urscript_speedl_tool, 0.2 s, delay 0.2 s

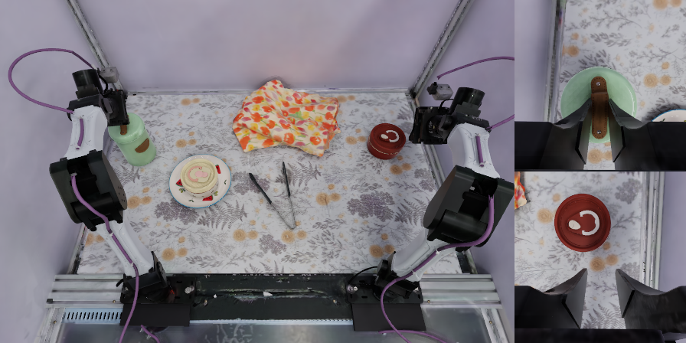R 469 771 586, -1 73 68, 100 1 0, 39. L -429 757 654, -7 71 70, 99 0 11, 20. Camera 937, -1 86 52, 100 2 0

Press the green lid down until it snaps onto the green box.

speedl(in_tool([0.000, 0.000, 0.000, 0.00, 0.00, 0.00]), a=5) # right
rq_move(138) # right
speedl(in_tool([-0.022, 0.008, -0.020, 0.01, 0.02, 0.00]), a=5) # left
rq_move(255) # left
